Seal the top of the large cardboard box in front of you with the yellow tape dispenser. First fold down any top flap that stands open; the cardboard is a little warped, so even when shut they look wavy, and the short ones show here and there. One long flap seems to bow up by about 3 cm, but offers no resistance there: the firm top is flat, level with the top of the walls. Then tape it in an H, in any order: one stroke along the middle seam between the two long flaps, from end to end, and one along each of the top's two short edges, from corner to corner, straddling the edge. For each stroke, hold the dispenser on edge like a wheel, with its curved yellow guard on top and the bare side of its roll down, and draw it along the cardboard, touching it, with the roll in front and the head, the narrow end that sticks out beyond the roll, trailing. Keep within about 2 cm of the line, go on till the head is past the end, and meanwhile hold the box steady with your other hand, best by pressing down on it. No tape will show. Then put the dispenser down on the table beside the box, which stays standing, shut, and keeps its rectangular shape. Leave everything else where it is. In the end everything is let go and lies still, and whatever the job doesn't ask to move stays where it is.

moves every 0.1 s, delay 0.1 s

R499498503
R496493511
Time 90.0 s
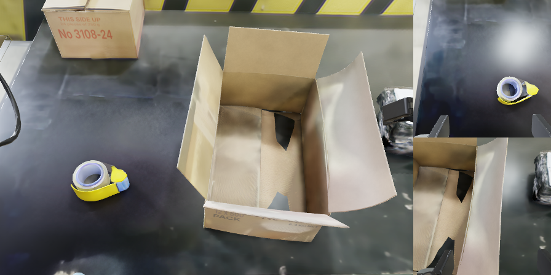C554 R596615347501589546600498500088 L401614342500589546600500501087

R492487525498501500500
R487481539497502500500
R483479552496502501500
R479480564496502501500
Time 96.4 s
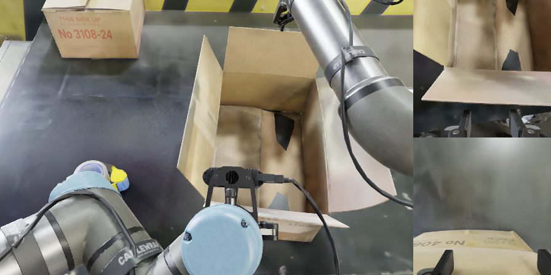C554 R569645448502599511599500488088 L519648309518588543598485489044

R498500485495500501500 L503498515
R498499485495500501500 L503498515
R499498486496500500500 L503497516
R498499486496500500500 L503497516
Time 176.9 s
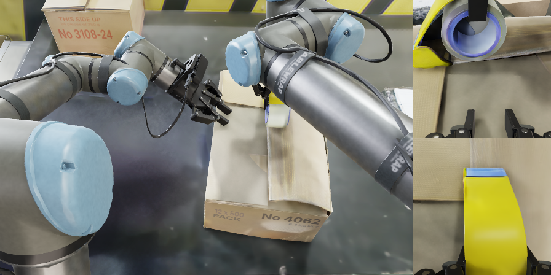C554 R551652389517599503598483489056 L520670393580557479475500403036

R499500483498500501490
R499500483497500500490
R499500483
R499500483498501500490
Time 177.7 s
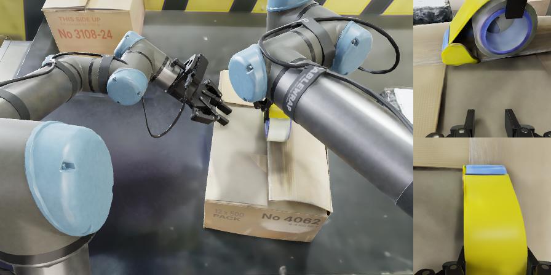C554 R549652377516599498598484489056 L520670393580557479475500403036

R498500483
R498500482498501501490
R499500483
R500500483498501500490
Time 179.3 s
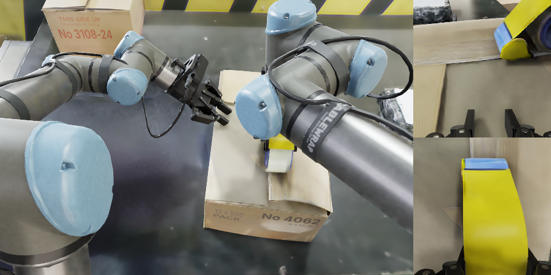C554 R546652354515598489598484489056 L520670393580557479475500403036

R499500483498500500490
R499500483
R499501483498500500490
R499500483497501500490
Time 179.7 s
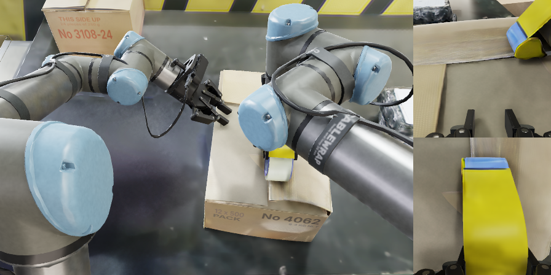C554 R546652349515598487598484490056 L520670393580557479475500403036

R499500483
R499500482
R499501483498500500490
R499501483
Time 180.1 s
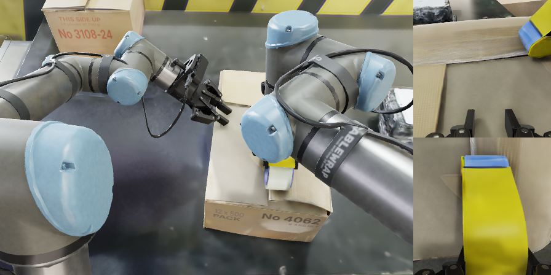C554 R545652343515598484598484489056 L520670393580557479475500403036

R499500483497500500490
R499500482
R499500484498501500490
R499501483
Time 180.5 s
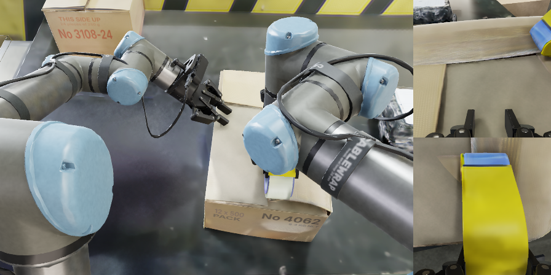C554 R544652337514597482598483490056 L520670393580557479475500403036

R499500483498501501490
R499500482497500501490
R499500483
R499501483
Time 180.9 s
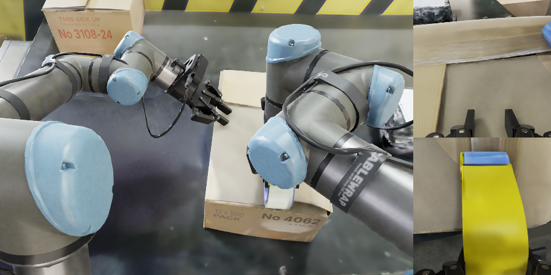C554 R544651331513597479598484489056 L520670393580557479475500403036

R499501483498501500490
R499500483
R499500483497501500490
R500500483
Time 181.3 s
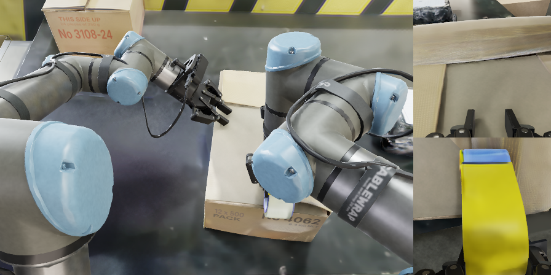C554 R543652325513596477598484489056 L520670393580557479475500403036

R500501484
R499501483498500500490
R499500483
R499500483497500500490
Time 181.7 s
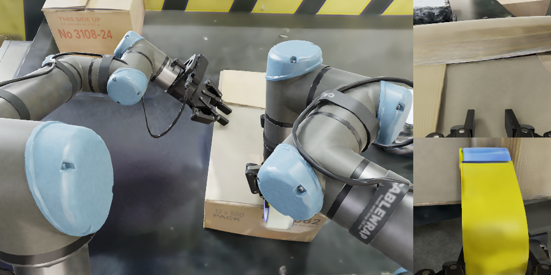C554 R542652320513596475598484489056 L520670393580557479475500403036

R499500483
R499502483498501500490
R499503483
R500504484498501500490
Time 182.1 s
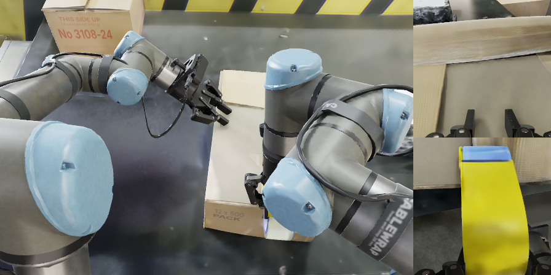C554 R542652314513595473598484489056 L520670393580557479475500403036

R499504484498500500490
R499504483497500500490
R499504483
R499504483498501500490
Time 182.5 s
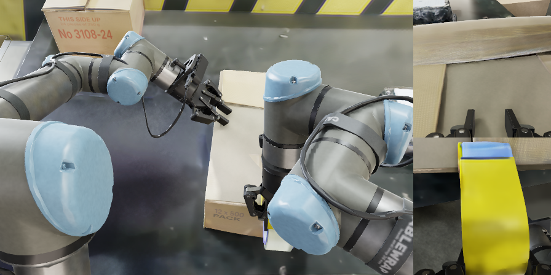C554 R541653308513595470598483490056 L520670393580557479475500403036

R499504484
R499502489
R500501491499500501490
R500501491
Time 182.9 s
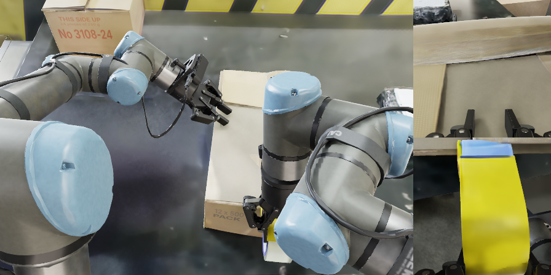C554 R540654303513594469598483489056 L520670393580557479475500403036

R499502489
R497497491499504500490
R496491492499507500490
R495486493499510500490
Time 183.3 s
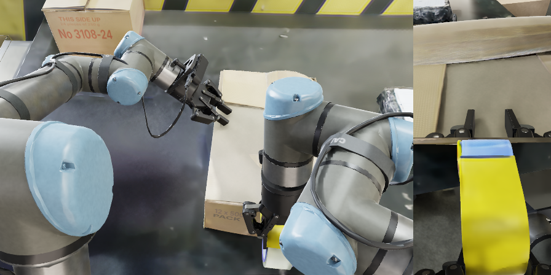C554 R540654300511594468598484487056 L520670393580557479475500403036

R494485493500509500490
R494486494500509500490
R495486494500509500490
R497492497500506500490
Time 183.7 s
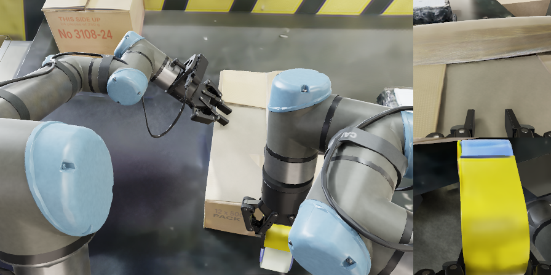C554 R537649298508594466596484476056 L520670393580557479475500403036

R499496498
hold
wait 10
R501500503500503500490
R507501510501512501490
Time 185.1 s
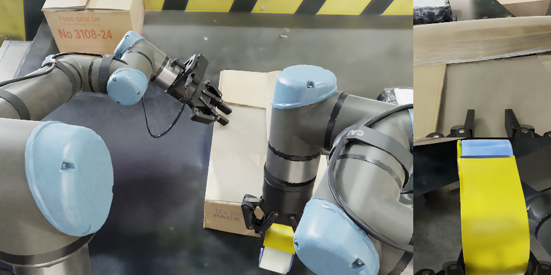C554 R537647297506594466595484472056 L520670393580557479475500403036

R515502521502524501490
R524502531503536502490
R532501537504545502490
R540500539504551502490
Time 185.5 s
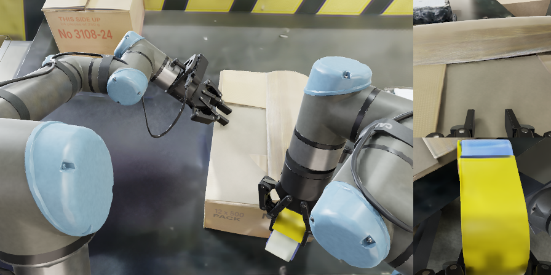C554 R543648305494595469581486443056 L520670393580557479475500403036

R546500538503553502490
R550499535502553503490
R550499529502549504490
R546498522502543504490
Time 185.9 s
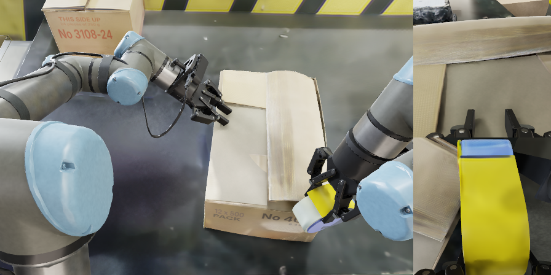C554 R560647318475595483528491404056 L520670393580557479475500403036

R537498516502533503490
R524498510501521502490
R511499504500509501490
R503500501
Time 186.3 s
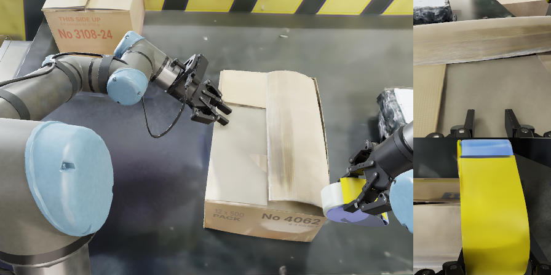C554 R573647323467594496490493401056 L520670393580557479475500403036

hold
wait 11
R496504500
R493509501
R488510501501501501490
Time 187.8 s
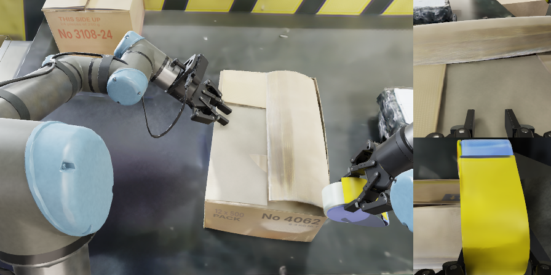C554 R573648323467594496489493401056 L520670393580557479475500403036

R487507501501501503490
R485504501501501503490
R484503501500500503490
R484503501500500503490
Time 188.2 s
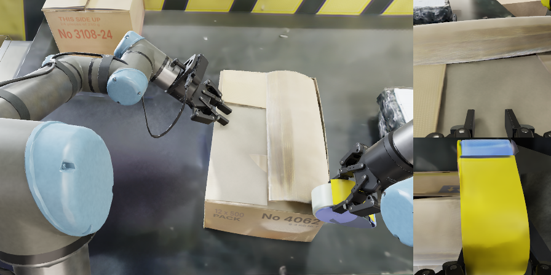C554 R568650324464593498489493401056 L520670393580557479475500403036

R484502501500500504490
R484502501500500503490
R484502501500500503490
R484503501500500503490
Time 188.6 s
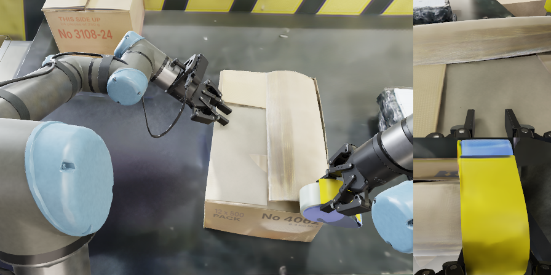C554 R562651325460592498489493401056 L520670393580557479475500403036

R484503501500501503490
R484502501500500503490
R484501501
R484500501500500502490
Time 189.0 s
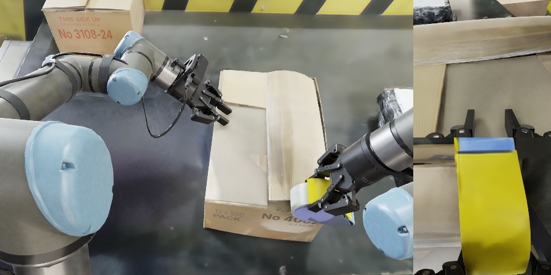C554 R556652325457590499489493401056 L520670393580557479475500403036

R483500501
R484500501500501502490
R484501501
R485501501500500502490
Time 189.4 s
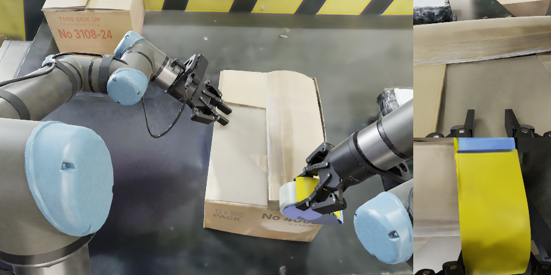C554 R550651326455589499489493401056 L520670393580557479475500403036

R484500501
R484500501500500502490
R484500501
R484501501500500502490
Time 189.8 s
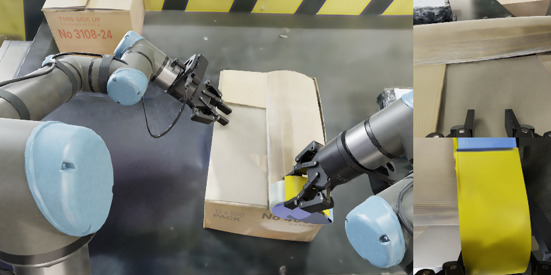C554 R544651327453588499489493401056 L520670393580557479475500403036

R484500501500500502490
R484500501
R484500501500500502490
R484501501
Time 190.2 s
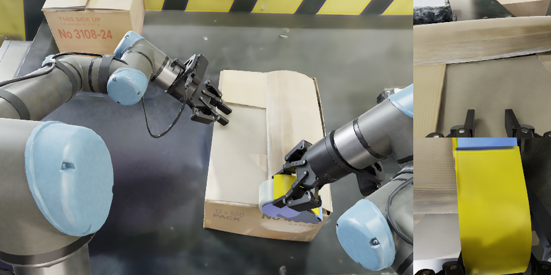C554 R539651327451587500489493401056 L520670393580557479475500403036

R485501501500500502490
R484500501500501502490
R484500501
R483500501500500502490
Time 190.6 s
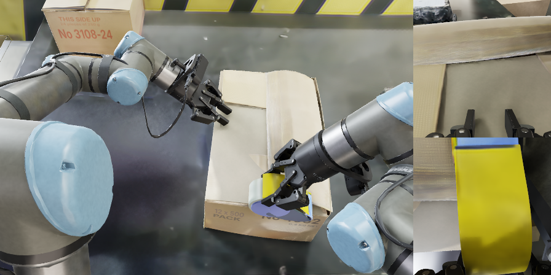C554 R533651328449586500489493401056 L520670393580557479475500403036

R485501501
R485500501500500502490
R484500501500500502490
R484500502
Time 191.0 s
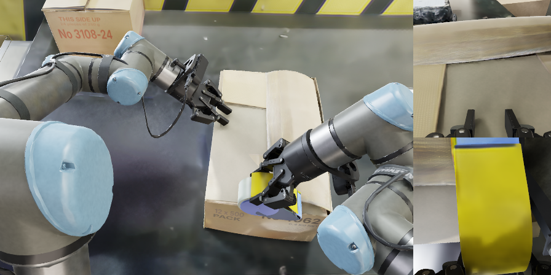C554 R527651329447585500489493401056 L520670393580557479475500403036

R484501501500500502490
R484500501
R484500501500501502490
R484500501500500502490
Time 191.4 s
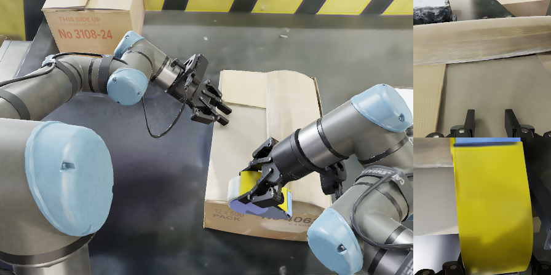C554 R521651329445583501489493401056 L520670393580557479475500403036

R484500501
R484500501500500502490
R484500501
R484499502500501502490
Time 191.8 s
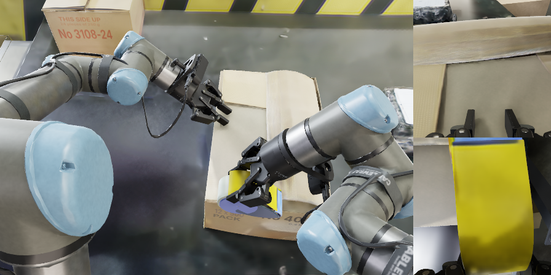C554 R516651330443582501489493401056 L520670393580557479475500403036

R484500501
R484499502500500502490
R484499502500500502490
R484499502
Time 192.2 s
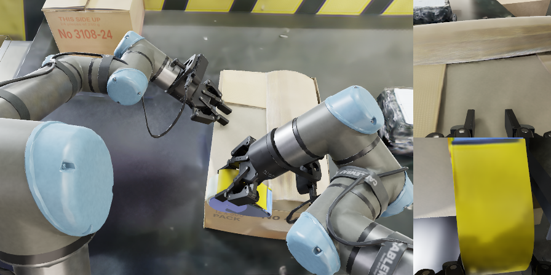C554 R510651331441581501489493401056 L520670393580557479475500403036

R483499501500500502490
R483499501500500502490
R483499501500500503490
R484499501
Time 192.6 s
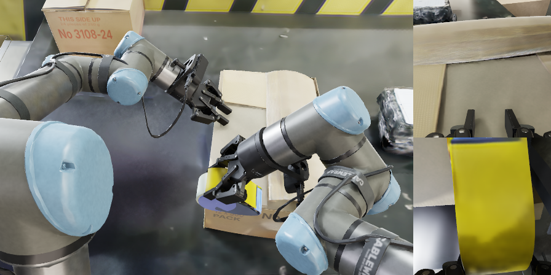C554 R504651331439579501489493401056 L520670393580557479475500403036

R484499502501500502490
R484499502
R484499502500500502490
R484499501500500502490
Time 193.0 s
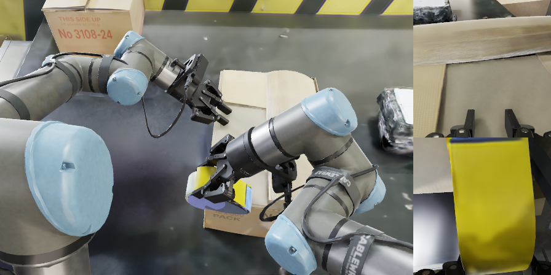C554 R498651332437578502489493401056 L520670393580557479475500403036

R483499501
R483499501500501502490
R484499502
R484500502500501502490
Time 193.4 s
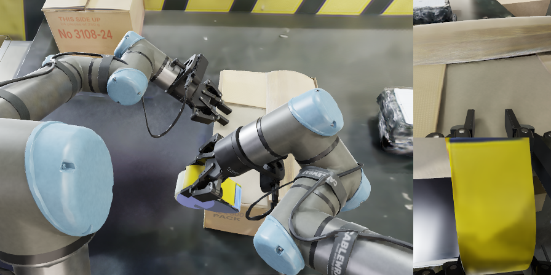C554 R492651333435576502489493401056 L520670393580557479475500403036

R484500501501500502490
R483501501
R484502501500500502490
R484504502
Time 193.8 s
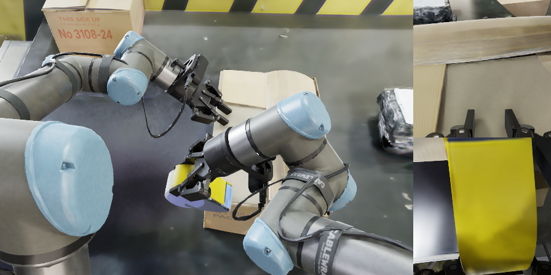C554 R487651333433575503489493401056 L520670393580557479475500403036

R485504502500500502490
R484504501
R485503501500500502490
R489502501
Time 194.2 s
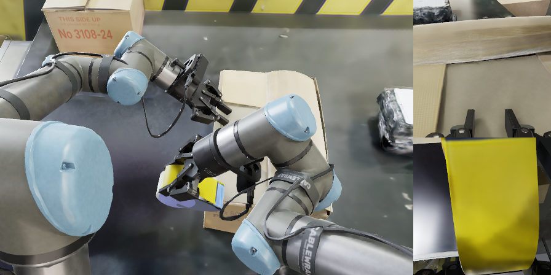C554 R481653334432573503489493401056 L520670393580557479475500403036

R491501501
R490502501500500501490
R489502501
R490502501
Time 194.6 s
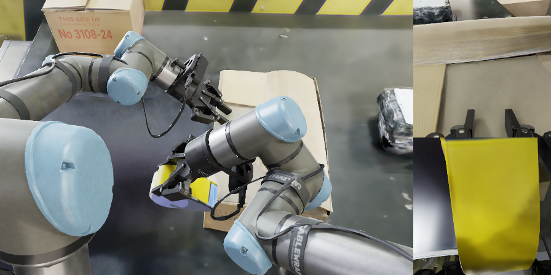C554 R478654335431572502489493401056 L520670393580557479475500403036

R491501500500500501490
R491501501
R492500501
R491496500
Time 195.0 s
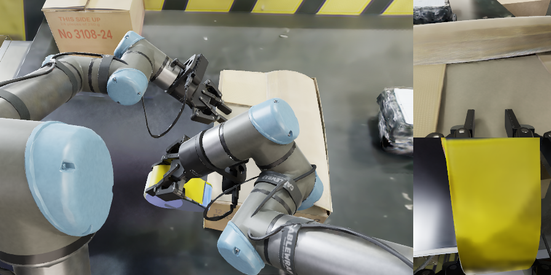C554 R475654335430571503489493401056 L520670393580557479475500403036

R490491501
R489489501
R490488501
R493492500
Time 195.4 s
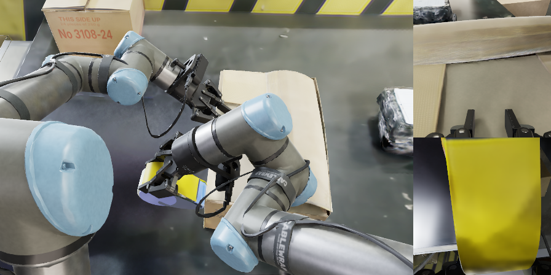C554 R471651335430571503489493401056 L520670393580557479475500403036

R497496500
hold
hold
R495502503500505500490 L499495500
R491505506499510500490 L499489500
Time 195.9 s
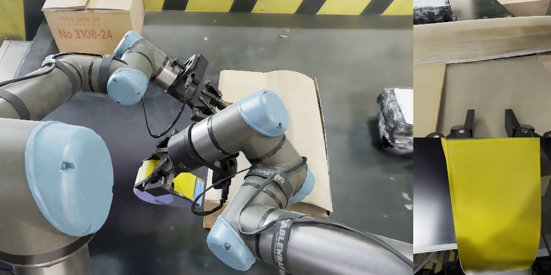C554 R470650336430571503489493401056 L520670393580557479475500403036

R488507508499513499490 L498484500
R489508508498513499490 L497481502
R490509508499514499490 L494482503
R492510508499516499490 L493482503
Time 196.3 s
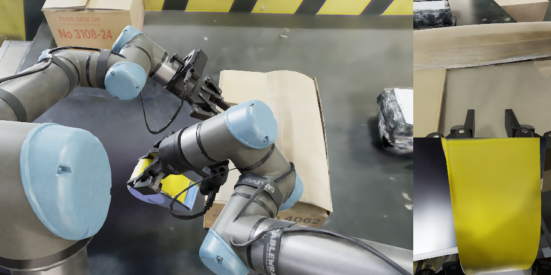C554 R466652339432572513473492404056 L520666392579557479475499403036

R496514508499517499490 L491483504
R499514508499517500490 L490483504
R501515509500517500490 L489484505
R502514508500517500490 L489485504
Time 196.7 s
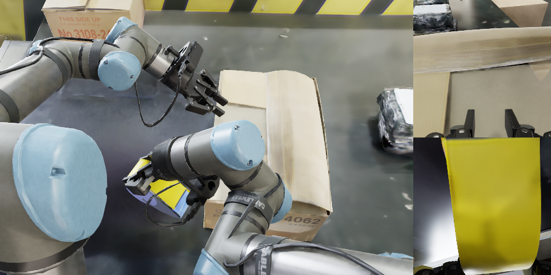C554 R465657342436573526453491412056 L517662394579557479475499403036

R502515508500517500490 L489485504
R502515508500517500490 L488485504
R502515508500517500490 L488485505
R502514507500517500490 L488485504
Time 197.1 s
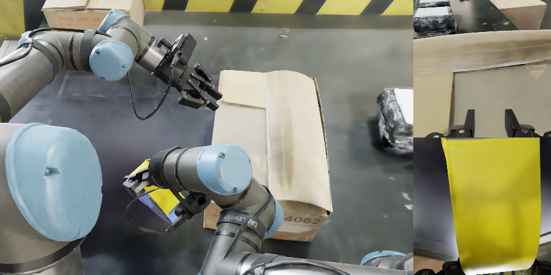C554 R465662345444573539435491424056 L513657395579557479475499403036

R502515507500518500490 L489485504
R502515506500518500490 L489484504
R503516506500513500490 L493489503
R503516505500508500490 L496493502
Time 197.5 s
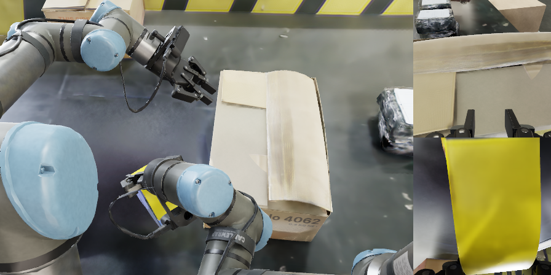C554 R466666347452572550422491439056 L509654396580557479475499403036

R502516505500504499490 L499497501
R502516504500504499490 L500497501
R502516504500503500490 L500497501
R502516503500503500490 L500497501
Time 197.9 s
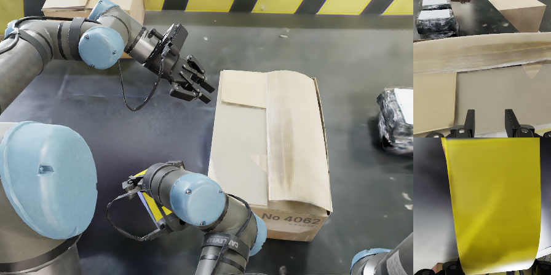C554 R467672349457573554417491446056 L508653396580557479475499403036

R502516503500503500490 L500497500
R502516503500503500490
R502516503500503500490
R502516503500503500490
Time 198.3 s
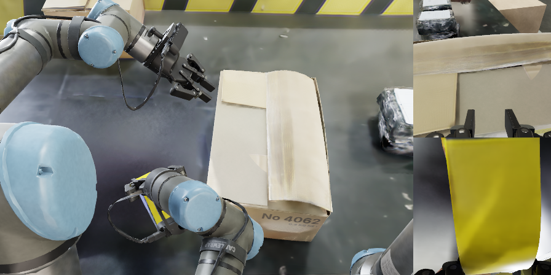C554 R467678350459572555415491449056 L508652396580557479475500403036

R502511502
R501510501
R501509501500502500490
R501511501
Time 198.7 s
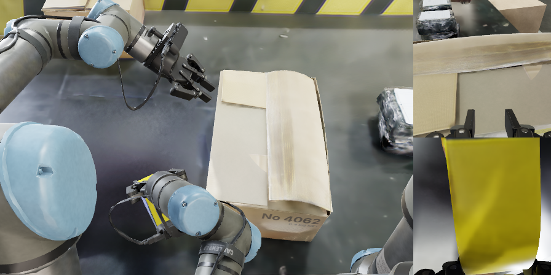C554 R468682351460572556413491451056 L508652396580557479475500403036

R501510501
R501510501500501500490
R501509501
R502508501
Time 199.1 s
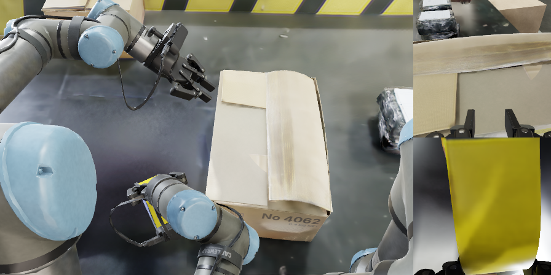C554 R468685351461572557412491453056 L508652396580557479475500403036

R501507501
R501507501
R501506501
R501506500
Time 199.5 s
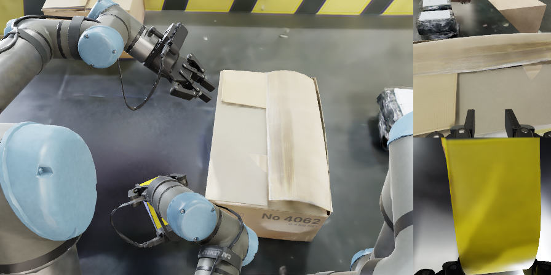C554 R468687352462572557412491453056 L508652396580557479475500403036

R501506500
R501505500
R501504500
R501504500
